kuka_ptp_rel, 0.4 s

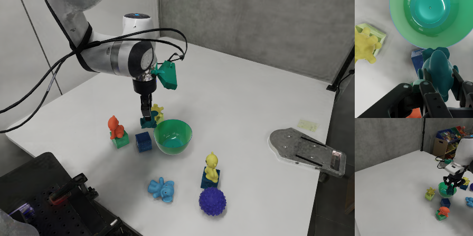R joints -10 25 21 -131 -20 153 -109, 512 116 176, -1 -1 -100, -69 -73 1, 28. Camera 146 -377 718, 53 51 -68, 69 -72 1

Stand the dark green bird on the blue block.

PTP_REL {A1 3.99, A2 3.04, A3 -3.27, A4 -0.50, A5 -2.26, A6 4.01, A7 5.24}
GRIP(0.0)
